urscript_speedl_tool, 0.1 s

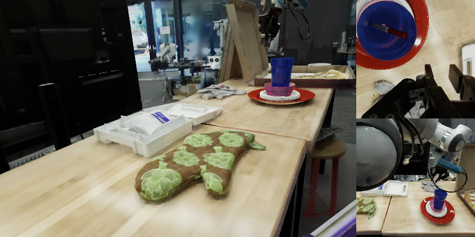R 344 32 947, -25 95 -20, -71 -32 -63, 29. Camera 270, -3 32 95, 100 8 0

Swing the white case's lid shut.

speedl(in_tool([-0.083, 0.105, 0.068, -0.39, -0.01, -0.09]), a=5)
rq_move(157)
